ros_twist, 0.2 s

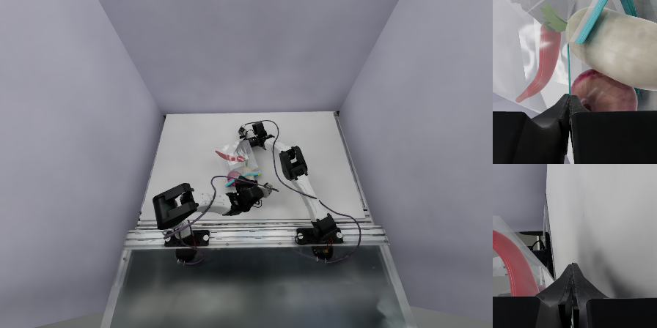R 447 92 31, -20 96 -21, 20 -17 -96, 0. L 265 48 93, 90 -13 -41, -43 -13 -90, 1. Camera -152 13 951, 50 1 -87, -1 -100 -2

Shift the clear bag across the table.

right_twist: {linear: {x: 0.002, y: 0.000, z: 0.004}, angular: {x: 0.01, y: -0.02, z: 0.00}}
right_gripper: {position: 0.000}
left_twist: {linear: {x: 0.002, y: -0.001, z: 0.000}, angular: {x: 0.03, y: -0.01, z: -0.02}}
left_gripper: {position: 0.000}
